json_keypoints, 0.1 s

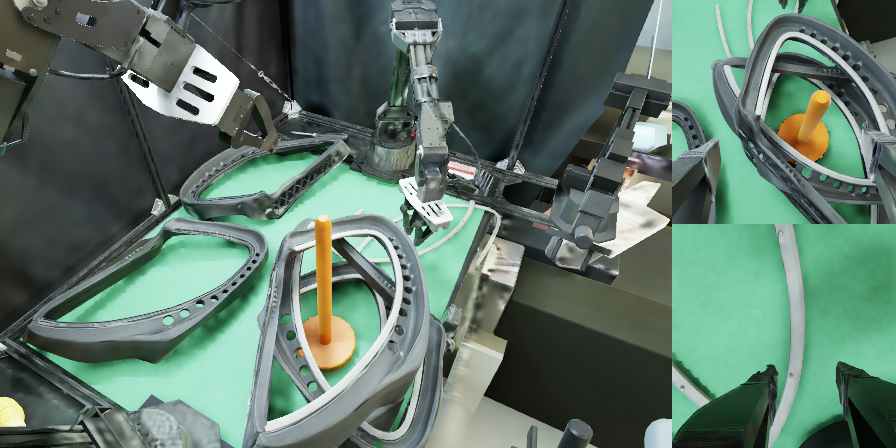R -182 -141 73, 0 0 -100, -75 66 0, 28. L -60 209 487, -16 -68 -72, -97 23 0, 74. Camera -335 523 723, 34 -65 -68, -89 -47 1
{"right": {"points": [-182.1, -140.8, 193.4, -164.1, -156.8, 73.4, -200.4, -124.9, 73.5]}, "left": {"points": [-40.7, 290.4, 572.6, -105.8, 219.7, 486.6, -13.9, 198.2, 486.5]}}

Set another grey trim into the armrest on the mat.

{"right": {"points": [-181.9, -140.9, 173.6, -163.6, -157.1, 53.7, -199.9, -125.4, 53.5]}, "left": {"points": [-40.7, 290.4, 572.6, -106.1, 219.8, 486.4, -13.2, 198.2, 486.5]}}
